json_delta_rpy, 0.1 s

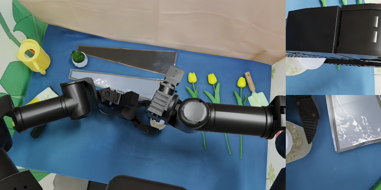R 332 -18 110, 0 0 -100, -26 -96 0, 46. L 334 -16 41, -6 -84 -54, -100 8 -1, 65. Camera 154 12 1011, 27 5 -96, 18 -98 0

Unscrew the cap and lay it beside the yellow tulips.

{"right": {"position": {"x": 0.0, "y": 0.4, "z": 0.0}, "rotation": {"roll": 0.0, "pitch": 0.0, "yaw": 4.0}, "grip": 0.30}, "left": {"grip": 0.46}}
